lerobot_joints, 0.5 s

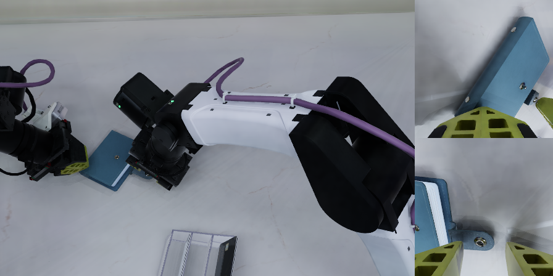R joints 50 126 94 -36 -3 81, 316 88 22, 18 32 -93, -46 -81 -36, 36. L joints 1 105 57 -31 36 -17, 337 211 26, 15 -58 -80, 20 -78 60, 0. Camera -98 -5 710, 58 -2 -82, -3 -100 0
{"right_j1.pos": 49.8, "right_j2.pos": 126.4, "right_j3.pos": 93.8, "right_j4.pos": -35.8, "right_j5.pos": -3.4, "right_j6.pos": 81.1, "right_grip.pos": 38, "left_j1.pos": 0.9, "left_j2.pos": 104.8, "left_j3.pos": 56.9, "left_j4.pos": -30.9, "left_j5.pos": 36.0, "left_j6.pos": -17.0, "left_grip.pos": 0}

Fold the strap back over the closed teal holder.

{"right_j1.pos": 49.8, "right_j2.pos": 127.3, "right_j3.pos": 94.9, "right_j4.pos": -35.9, "right_j5.pos": -3.4, "right_j6.pos": 81.1, "right_grip.pos": 38, "left_j1.pos": 0.5, "left_j2.pos": 104.9, "left_j3.pos": 55.8, "left_j4.pos": -30.9, "left_j5.pos": 36.6, "left_j6.pos": -17.0, "left_grip.pos": 0}
